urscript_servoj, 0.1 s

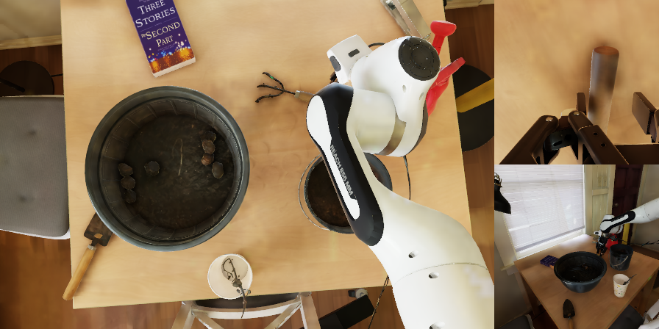R joints -47 67 23 -60 -7 125 -82, 674 -376 23, 14 21 -97, -76 65 3, 49. Camera 549 -159 947, 9 0 -100, -46 -89 -4
servoj([-0.8151, 1.1645, 0.4009, -1.0481, -0.1170, 2.1742, -1.4282])
rq_move(113)

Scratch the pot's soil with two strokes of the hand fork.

servoj([-0.7938, 1.2145, 0.3930, -0.9678, -0.1293, 2.1705, -1.4307])
rq_move(114)
